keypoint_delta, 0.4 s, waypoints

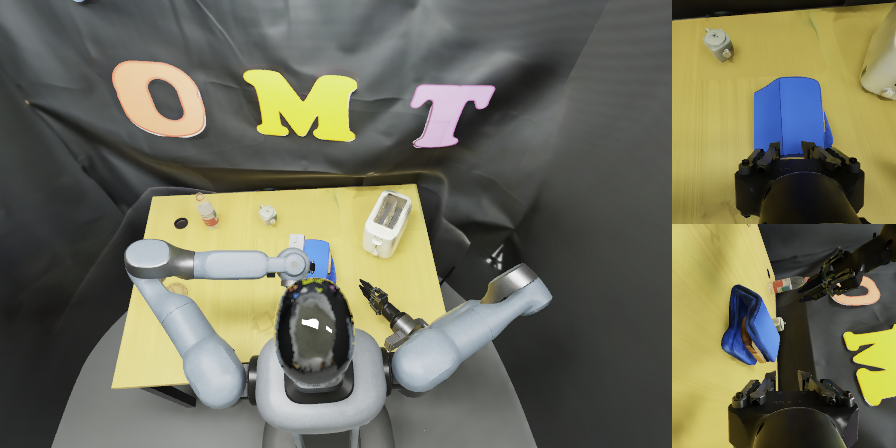R 91 1260 539, -61 18 77, 2 -97 24, 29. L -108 1224 584, 2 91 40, 100 -1 -5, 30. Camera 1406, 0 85 53, 100 0 0

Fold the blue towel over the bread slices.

R500500500500505499500496501 L449476462505500500496500502
